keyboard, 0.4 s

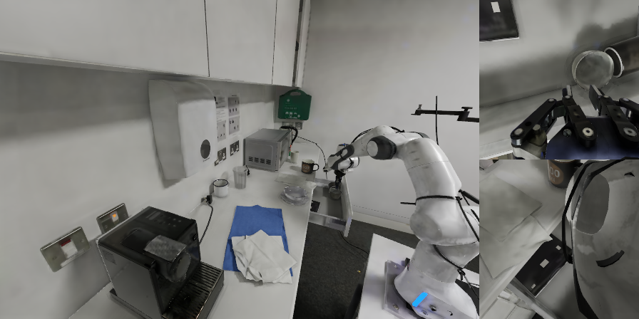R 732 675 1177, 11 99 11, 58 -15 80, 32. Camera 606, 0 36 93, 100 0 0

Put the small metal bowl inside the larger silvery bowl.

> d1 f14 w1
